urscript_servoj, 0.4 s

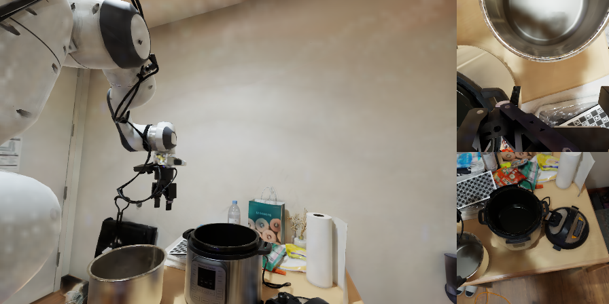R joints 18 15 5 -105 -4 118 43, 571 219 305, -3 -6 -100, 32 94 -6, 83. Camera -31 -299 487, 92 38 8, 37 -93 4
servoj([0.3056, 0.2622, 0.0803, -1.8340, -0.0643, 2.0577, 0.7546])
rq_move(14)

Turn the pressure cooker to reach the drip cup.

servoj([0.1952, 0.2325, 0.0559, -1.8909, -0.0342, 2.1225, 0.3594])
rq_move(12)
